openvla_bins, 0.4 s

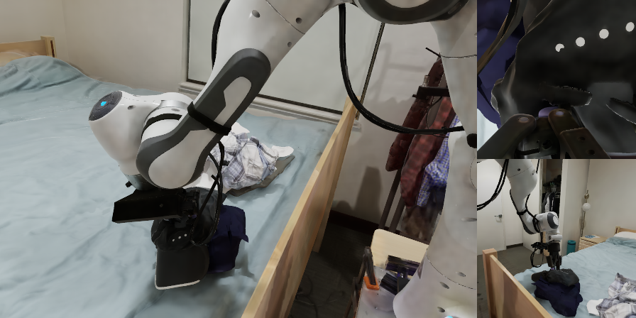R -126 143 782, 27 67 69, -96 14 24, 45. Camera 601, 9 -89 -45

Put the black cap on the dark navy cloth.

133 97 112 128 128 128 14
